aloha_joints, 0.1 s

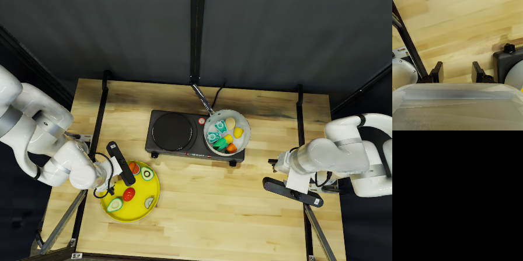R joints 11 -51 -21 1 71 -65, -45 -303 201, 0 0 -100, 26 96 0, 46. L joints -32 -35 -4 5 47 -70, -92 363 53, 13 9 -99, 81 57 15, 68. Camera -204 3 1084, 31 1 -95, 7 -100 1
[-0.553, -0.614, -0.076, 0.085, 0.825, -1.218, 0.77, 0.186, -0.889, -0.359, 0.010, 1.247, -1.126, 0.51]

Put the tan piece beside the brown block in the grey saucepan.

[-0.547, -0.533, -0.089, 0.090, 0.760, -1.223, 0.76, 0.186, -0.889, -0.359, 0.010, 1.247, -1.126, 0.52]
